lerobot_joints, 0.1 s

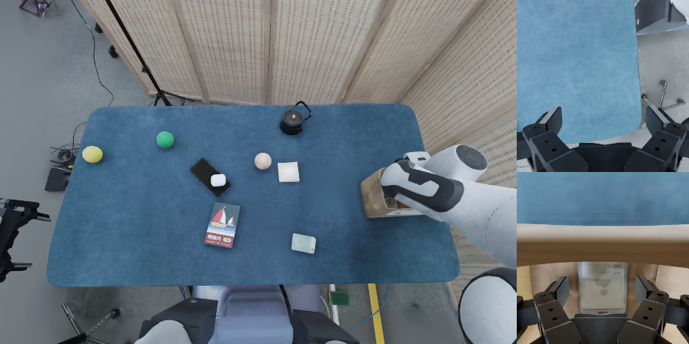R joints -13 27 -7 -124 7 151 -79, 530 -441 39, 0 0 -100, 17 -98 0, 68. L joints 15 -43 23 -150 16 109 72, 253 477 326, 0 0 -100, -100 1 0, 85. Camera 263 8 833, 36 4 -93, 11 -99 0
{"right_j1.pos": -12.7, "right_j2.pos": 27.3, "right_j3.pos": -6.9, "right_j4.pos": -123.9, "right_j5.pos": 6.6, "right_j6.pos": 150.8, "right_j7.pos": -79.5, "right_grip.pos": 80, "left_j1.pos": 14.5, "left_j2.pos": -42.8, "left_j3.pos": 23.4, "left_j4.pos": -149.9, "left_j5.pos": 16.4, "left_j6.pos": 108.7, "left_j7.pos": 72.2, "left_grip.pos": 100}

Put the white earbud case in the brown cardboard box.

{"right_j1.pos": -12.2, "right_j2.pos": 24.3, "right_j3.pos": -7.6, "right_j4.pos": -124.3, "right_j5.pos": 5.8, "right_j6.pos": 148.2, "right_j7.pos": -78.8, "right_grip.pos": 80, "left_j1.pos": 14.5, "left_j2.pos": -42.8, "left_j3.pos": 23.4, "left_j4.pos": -149.9, "left_j5.pos": 16.4, "left_j6.pos": 108.7, "left_j7.pos": 72.2, "left_grip.pos": 100}
